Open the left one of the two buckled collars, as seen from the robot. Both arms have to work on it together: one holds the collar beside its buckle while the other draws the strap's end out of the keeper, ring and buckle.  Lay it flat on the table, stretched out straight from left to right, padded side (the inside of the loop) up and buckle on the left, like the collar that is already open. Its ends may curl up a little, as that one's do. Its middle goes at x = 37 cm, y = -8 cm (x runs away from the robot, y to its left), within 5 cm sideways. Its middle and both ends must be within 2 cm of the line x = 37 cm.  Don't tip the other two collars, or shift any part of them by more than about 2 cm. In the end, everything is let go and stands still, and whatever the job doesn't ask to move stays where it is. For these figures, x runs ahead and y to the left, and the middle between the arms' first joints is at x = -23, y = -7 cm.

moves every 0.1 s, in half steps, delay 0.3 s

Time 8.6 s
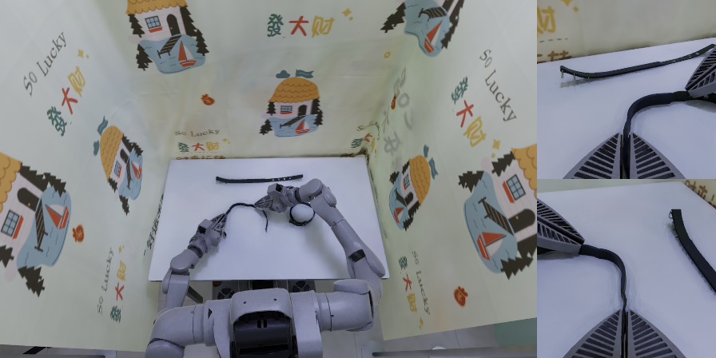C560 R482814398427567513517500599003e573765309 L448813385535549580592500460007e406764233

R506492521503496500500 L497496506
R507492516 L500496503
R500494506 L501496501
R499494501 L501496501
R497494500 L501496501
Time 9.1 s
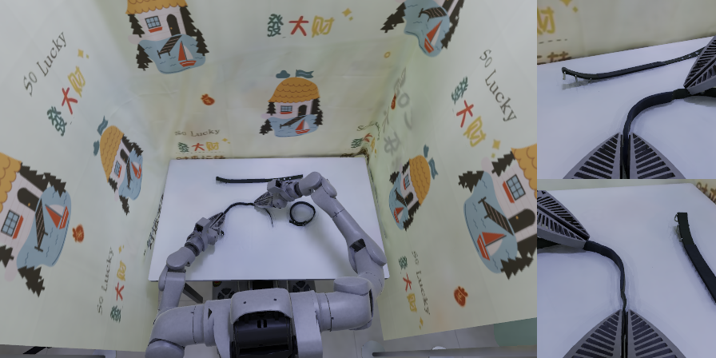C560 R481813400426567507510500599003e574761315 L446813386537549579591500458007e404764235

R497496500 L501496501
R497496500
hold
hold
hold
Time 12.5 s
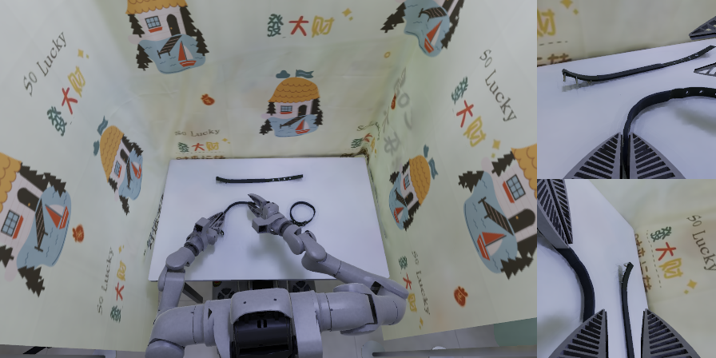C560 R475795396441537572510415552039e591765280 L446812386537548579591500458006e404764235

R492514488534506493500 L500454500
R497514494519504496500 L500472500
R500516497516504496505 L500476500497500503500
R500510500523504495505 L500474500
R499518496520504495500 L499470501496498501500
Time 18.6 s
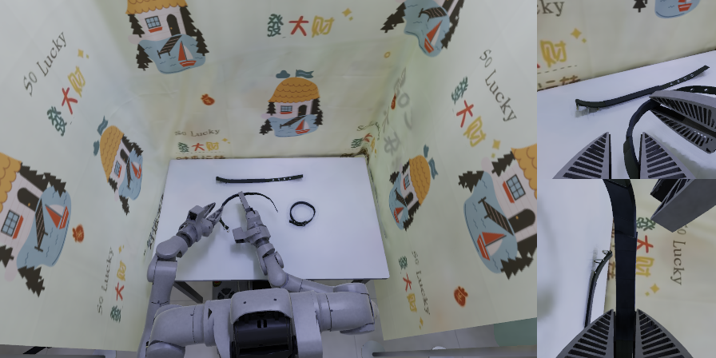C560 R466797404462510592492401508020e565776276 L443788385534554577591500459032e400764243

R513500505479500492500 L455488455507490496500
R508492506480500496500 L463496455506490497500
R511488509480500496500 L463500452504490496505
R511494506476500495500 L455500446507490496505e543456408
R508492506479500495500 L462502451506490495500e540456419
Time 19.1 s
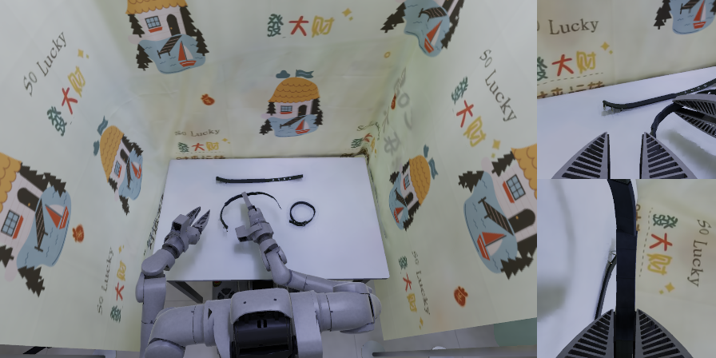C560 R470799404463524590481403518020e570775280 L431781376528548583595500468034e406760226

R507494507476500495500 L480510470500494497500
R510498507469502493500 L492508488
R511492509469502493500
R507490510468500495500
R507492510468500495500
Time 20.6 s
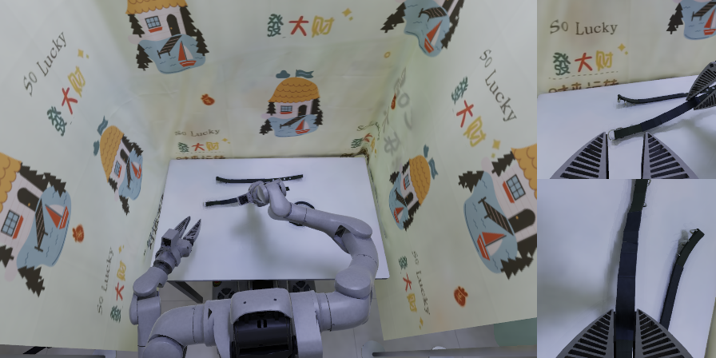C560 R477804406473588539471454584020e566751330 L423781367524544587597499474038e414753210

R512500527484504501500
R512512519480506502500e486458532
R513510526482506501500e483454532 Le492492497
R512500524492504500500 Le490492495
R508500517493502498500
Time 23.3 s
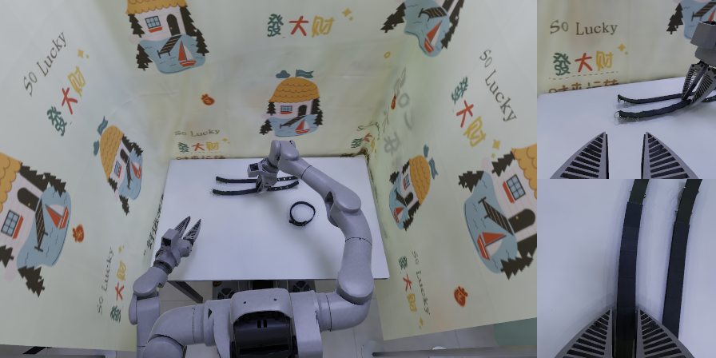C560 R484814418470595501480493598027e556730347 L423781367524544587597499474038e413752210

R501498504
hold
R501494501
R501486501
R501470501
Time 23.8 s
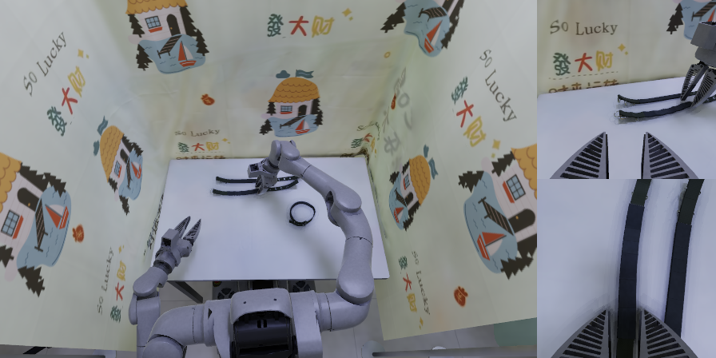C560 R484814418469595501480493598032e557729347 L423781367524544587597499474038e413752210

R501458501e517464512
R528462507503504494496e532456514
R560466518508508485500
R566472515508508485500
R566476512506508483494
R573480511506508483495
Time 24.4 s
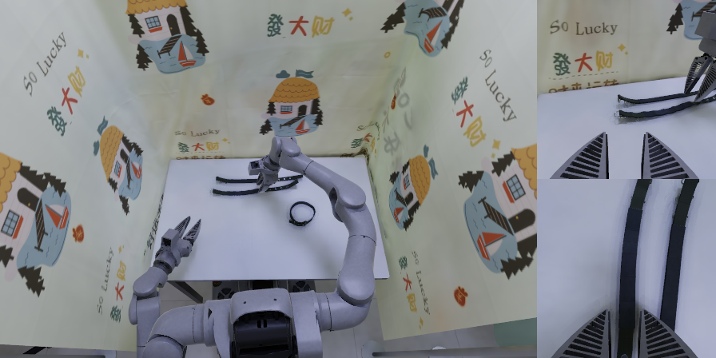C560 R488807418472596502481492598030e560724349 L423781367524544587597499474038e413752210

R568480511506508483500e532454505
R572484510506508483494e530450505
R570472519508508485495
R566476515506508486500
R569490509506508483495
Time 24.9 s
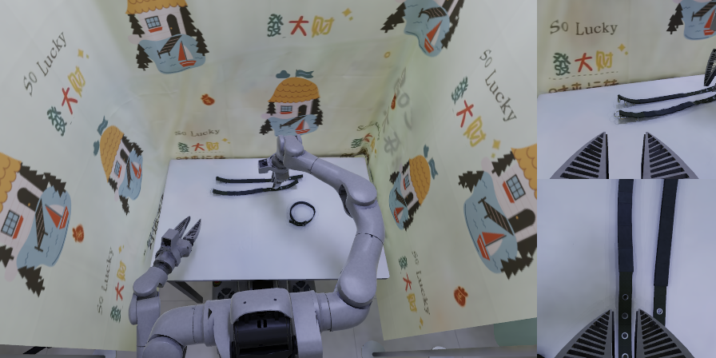C560 R504804420487599509486490599022e568716349 L423781367524544587597499474038e413752210

R576498508506508483495
R569500507505508485500e518466499
R556524505506508483495e501478504
R541538511509508481495
R528546501505508485500
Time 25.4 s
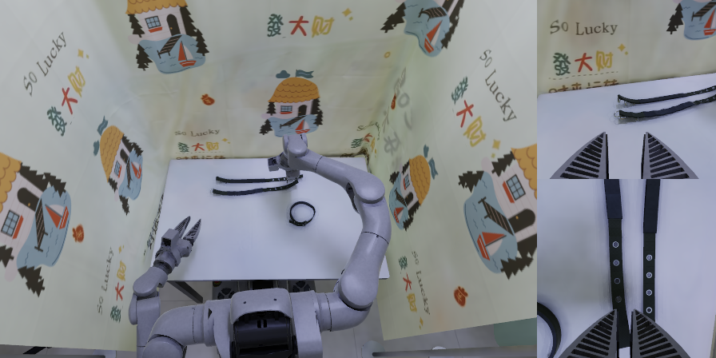C560 R522801423501599514491486599014e573711349 L423781367524544587597499474038e413752210

R516544496502504493500
R507542496
R506536495
R502526496
R500514497e494496503
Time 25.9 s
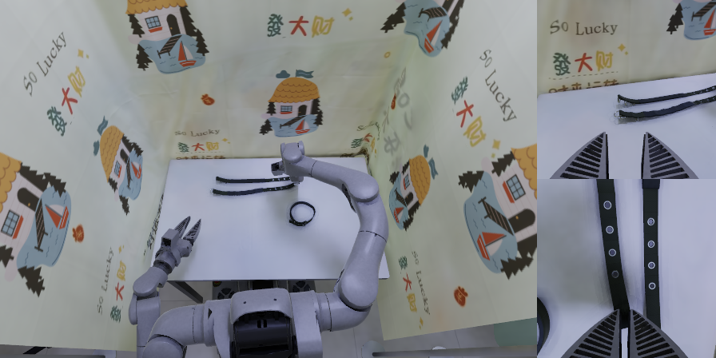C560 R530809425512597519495481598008e571711350 L423781367524544587597499474038e413752210

R499508499e494492503
R497490500
R497482500
R492464491499500499508
R488448484499500499508
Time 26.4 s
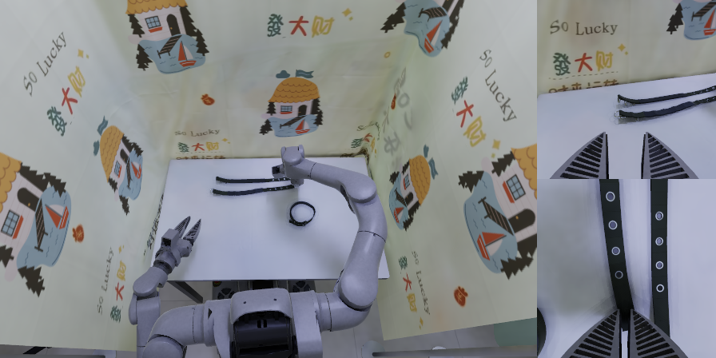C560 R530813425513597519495481598008e571711350 L423781367524544587597499474038e413752210

R474442478506502503517
R468446472511502506514
R464446470512504508520
R466448469512504508515
R481470480507502504508
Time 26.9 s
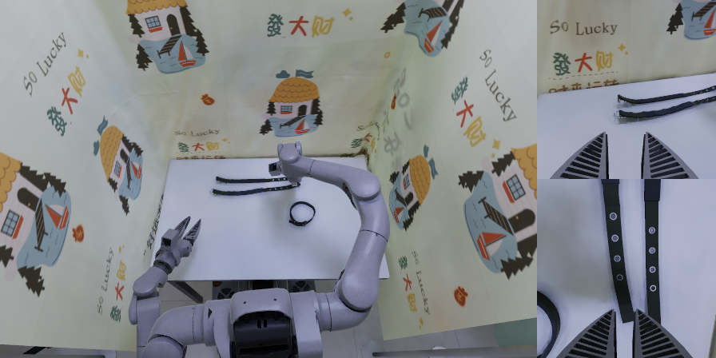C560 R525801422511597523496477597025e573706350 L423781367524544587597499474038e413752210

R498494489
hold
hold
hold
hold
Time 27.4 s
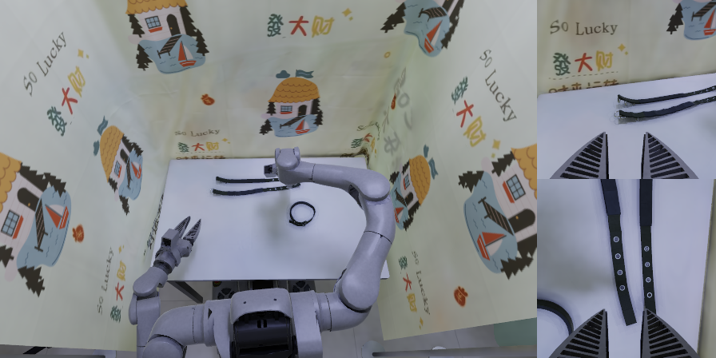C560 R520795418508596528498472596037e576704349 L423781367524544587597499474038e413752210

hold
hold
hold
hold
hold
hold
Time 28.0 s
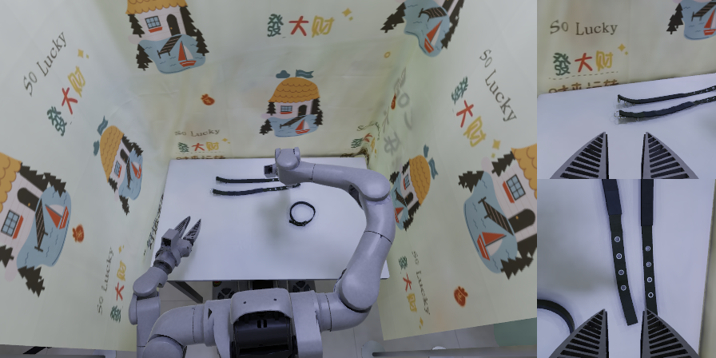C560 R520795418508596528498472596037e576704349 L423781367524544587597499474038e413752210

hold
hold
hold
hold
hold
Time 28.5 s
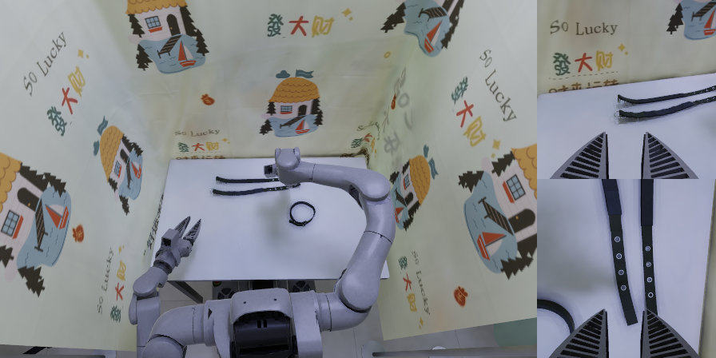C560 R520795418508596528498472596037e576704349 L423781367524544587597499474038e413752210

hold
hold
hold
hold
hold
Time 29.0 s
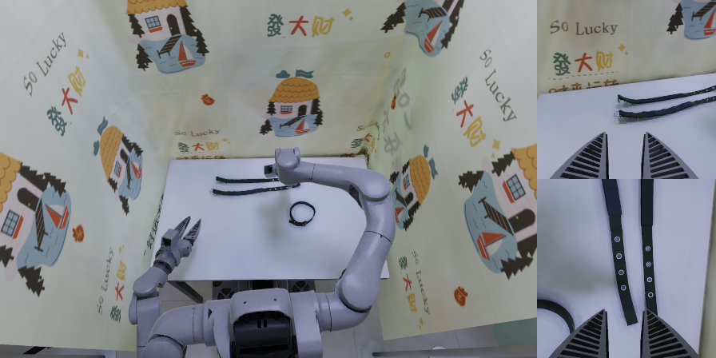C560 R520795418508596528498472596038e576704349 L423781367524544587597499474038e413752210

done
